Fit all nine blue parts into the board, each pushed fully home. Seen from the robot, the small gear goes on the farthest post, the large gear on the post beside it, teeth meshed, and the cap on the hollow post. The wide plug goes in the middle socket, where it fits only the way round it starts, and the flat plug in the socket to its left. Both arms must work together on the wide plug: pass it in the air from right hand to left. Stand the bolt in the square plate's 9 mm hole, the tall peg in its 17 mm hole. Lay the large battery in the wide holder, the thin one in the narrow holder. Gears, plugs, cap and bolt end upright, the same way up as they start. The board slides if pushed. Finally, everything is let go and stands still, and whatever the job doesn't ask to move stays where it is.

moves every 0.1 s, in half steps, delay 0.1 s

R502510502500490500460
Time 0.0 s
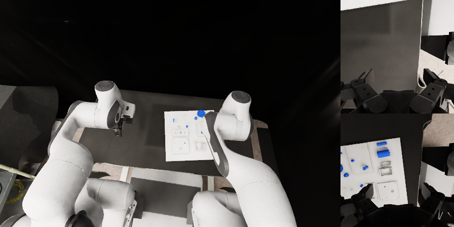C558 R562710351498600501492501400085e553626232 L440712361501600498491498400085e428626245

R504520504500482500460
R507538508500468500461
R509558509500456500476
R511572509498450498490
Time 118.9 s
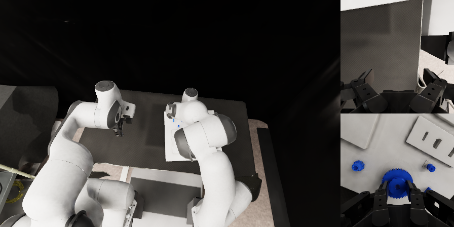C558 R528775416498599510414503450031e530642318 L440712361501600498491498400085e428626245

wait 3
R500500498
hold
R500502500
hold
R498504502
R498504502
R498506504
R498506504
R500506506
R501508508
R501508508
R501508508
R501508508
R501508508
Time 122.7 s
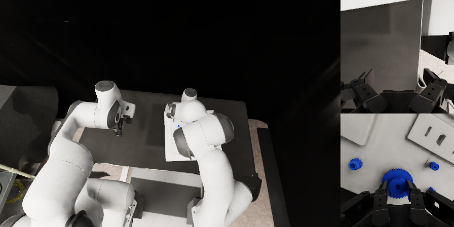C558 R528778418498599510414503450031e529644321 L440712361501600498491498400085e428626245

R500508500494500498490
R500508500492500499490
R502508500492500497490
R502508500492500497490
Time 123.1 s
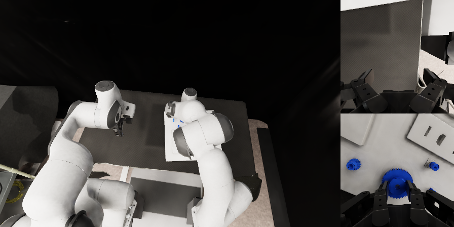C558 R528779418497600507414501450031e529645322 L440712361501600498491498400085e428626245

R502508500492500495490
R502508500492500495490
R502506500492500495490
R502506500491500493490
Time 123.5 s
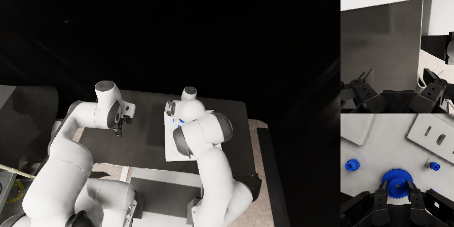C558 R528780418497600504414499450031e529647323 L440712361501600498491498400085e428626245

R502506500493500492490
R502506500495500492490
R502506500497500492490
R502506498498500494490
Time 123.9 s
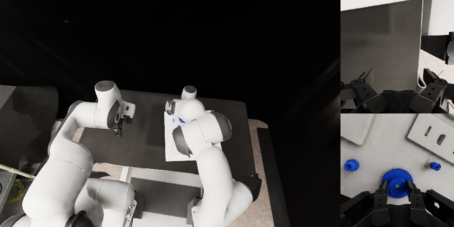C558 R528781418497600501414498449031e529648324 L440712361501600498491498400085e428626245

R502504498498500494490
R502504498498500494490
R502504498498500494490
R502504498498500494490
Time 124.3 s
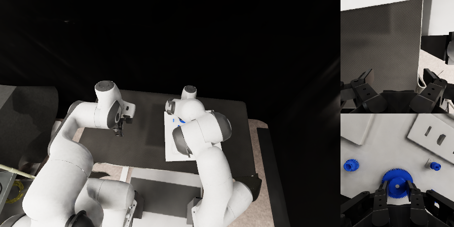C558 R528781418497600501414498449031e529648324 L440712361501600498491498400085e428626245

R502504498500500494490
R502504498
R502504498
R502504498
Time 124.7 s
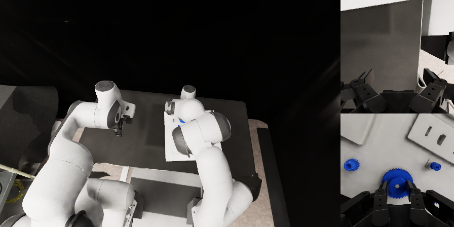C558 R527781418499600500414499449031e528648324 L440712361501600498491498400085e428626245

R502504498
R502504498
R502504498
R502504498
R502504498
R502504498500500498531
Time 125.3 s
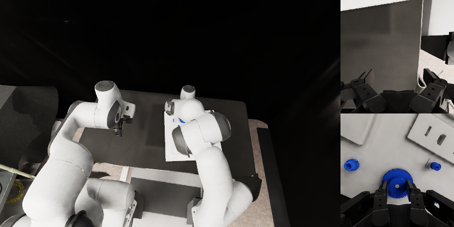C558 R527781418499600500414500449031e528648324 L440712361501600498491498400085e428626245

R502504498500500498531
R502504498500500498531
R502502500500500500524
R504492502500500500512
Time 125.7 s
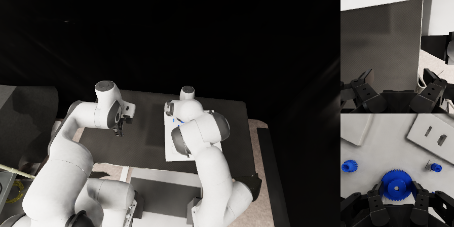C558 R527783417501600500414501449061e528649324 L440712361501600498491498400085e428626245

R504488504
R504486504
R504486504
R504486504
R502486502
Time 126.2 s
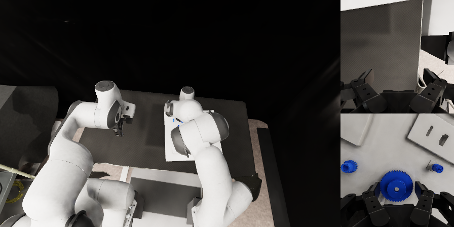C558 R528783418501600500414501449062e527649324 L440712361501600498491498400085e428626245

R498488500
R494490498
R494492494
R496494494
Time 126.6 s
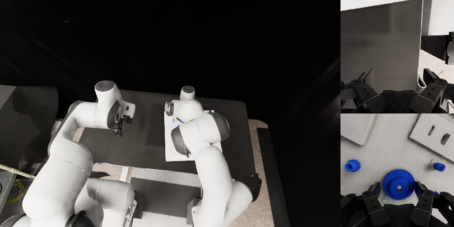C558 R528782418501600501414501450062e528649324 L440712361501600498491498400085e428626245

R498496496
R498500496
hold
R500498496
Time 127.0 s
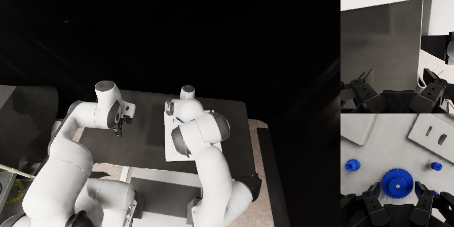C558 R528781418501600500414500449062e528648324 L440712361501600498491498400085e428626245

R500492498
R500484498
R500474498
R500462498
R502454498
R534456499500504500480
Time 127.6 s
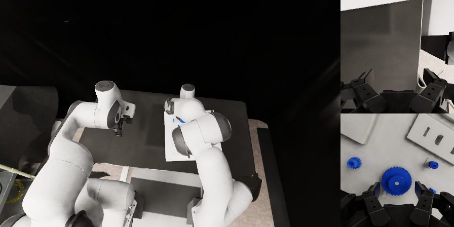C558 R527777418500600500415500448062e529646323 L440712361501600498491498400085e428626245

R562462499500504500480
R562476497500504500481
R572490496
R572500494
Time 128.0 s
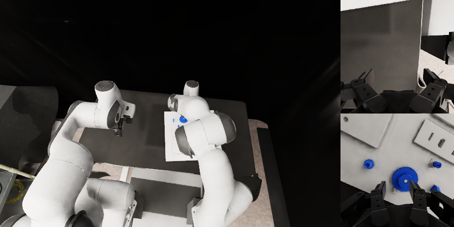C558 R535772420500600500413500450042e532644322 L440712361501600498491498400085e428626245

R570504495
R554504496
R544506497
R536508495
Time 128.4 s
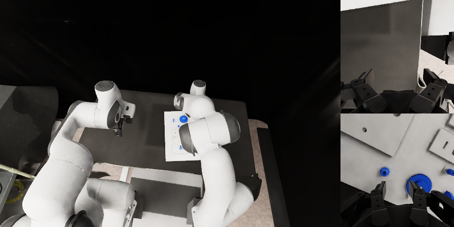C558 R544772420500600500413500450042e535644323 L440712361501600498491498400085e428626245

R532512496
R530514496
R526514498
R522518498
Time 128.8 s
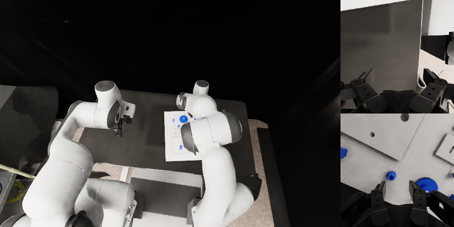C558 R547773420500600499413500450042e536644323 L440712361501600498491498400085e428626245

R518522501
R516526501
R514528503
R510526503
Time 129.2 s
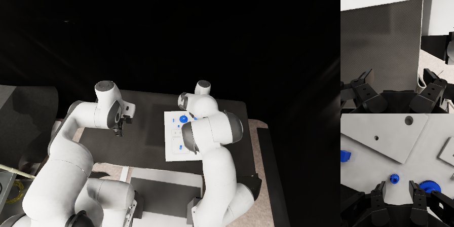C558 R549773419500600499413499450042e537644324 L440712361501600498491498400085e428626245

R506522506
R504520506
R503518508
R503518508
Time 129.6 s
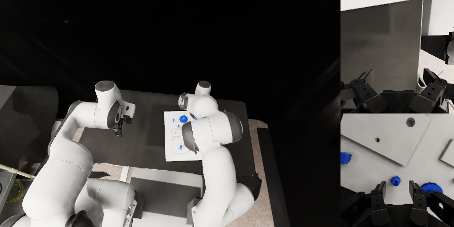C558 R550774419500600498414500450042e537644324 L440712361501600498491498400085e428626245

R502516506
R500514504
R498508502
R496502502
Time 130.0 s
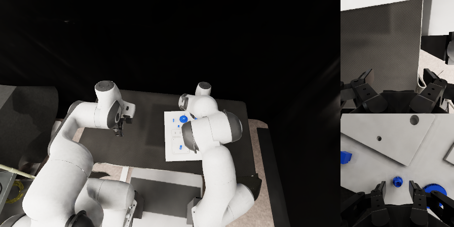C558 R551777420500600500414500449042e537645325 L440712361501600498491498400085e428626245

R496496502
R496494502
R498494502
R498494500
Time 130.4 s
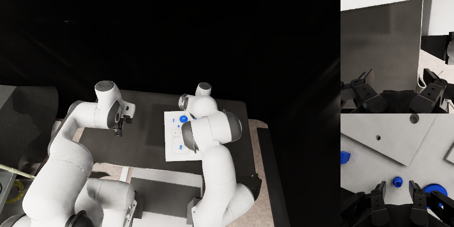C558 R551777420500600500414500450042e537646325 L440712361501600498491498400085e428626245

R498494500
R498494500
R498494500
R498494500
R498496500
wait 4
R500508498
R498514498
R498520498
R500520498
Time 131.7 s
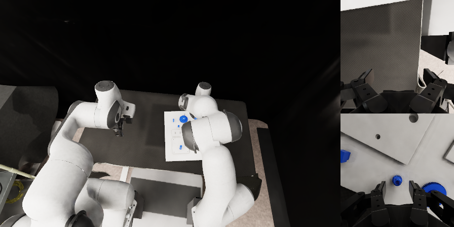C558 R550776420499600500414500450042e537645325 L440712361501600498491498400085e428626245

R504524498
R506530498
R508532499
R508528499
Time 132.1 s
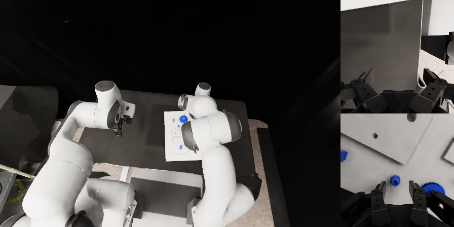C558 R549778419499600500414499450042e537646325 L440712361501600498491498400085e428626245

R508524503
R508518503
R508516505
R508516505
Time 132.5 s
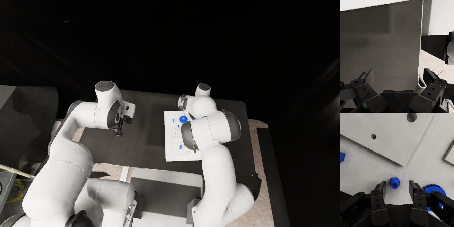C558 R549779419499600499414499450042e537646326 L440712361501600498491498400085e428626245

R508516505
R506514504
R504512504
R500506502
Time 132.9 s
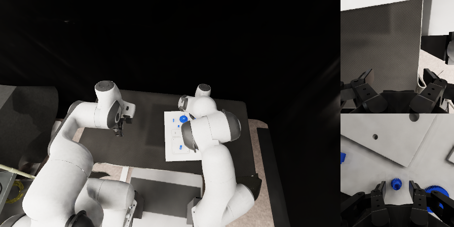C558 R550780419500600500414500450042e537647326 L440712361501600498491498400085e428626245

hold
R498498504
R498496504
R500496504
hold
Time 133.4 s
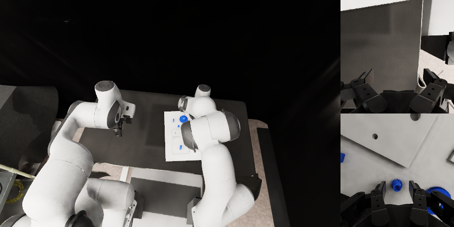C558 R550781420500600500414500450042e537648327 L440712361501600498491498400085e428626245

hold
hold
hold
hold
R500500498500500500460
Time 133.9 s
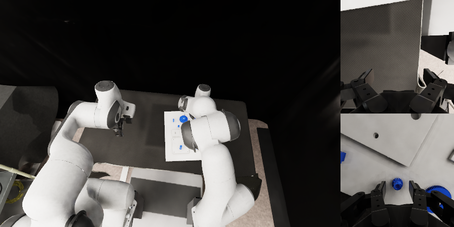C558 R550781420500600500414500450042e537648327 L440712361501600498491498400085e428626245

R500500498500500500460
R500500498500500500460
R500500498500500500474
R500500498500500500486
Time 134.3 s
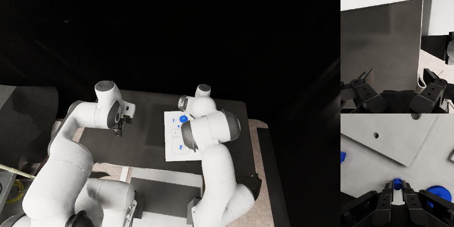C558 R550781420500600500414500450014e537647327 L440712361501600498491498400085e428626245

R500500498500500500486
R500500498500500500486
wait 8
R500496498
R500492498
R500484498
R500476498
R480450502504500500490
R462424503508500501490
R436424505512500501490
R422434500512500501490
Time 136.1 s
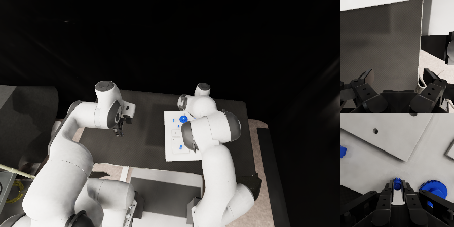C558 R546775423498600504414500449014e536645325 L440712361501600498491498400085e428626245

R431454493510502499490
R441478491510502497490
R455494491508504495490
R463500493506504496490
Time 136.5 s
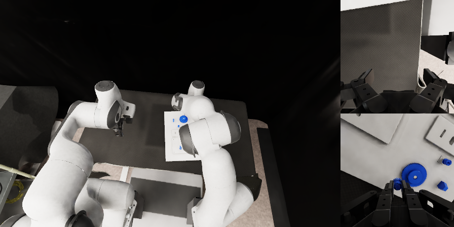C558 R535770423497600508415502448014e534643321 L440712361501600498491498400085e428626245

R475500494506504498490
R484506499504504498490
R492512501
R494516502
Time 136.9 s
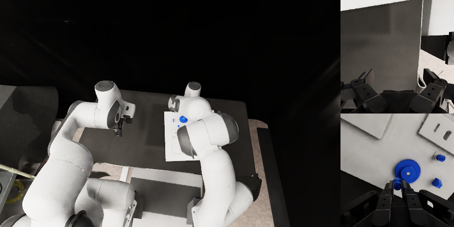C558 R531771423497599510415502448014e532643321 L440712361501600498491498400085e428626245

R494516504
R495518510
R495518514
R496518520
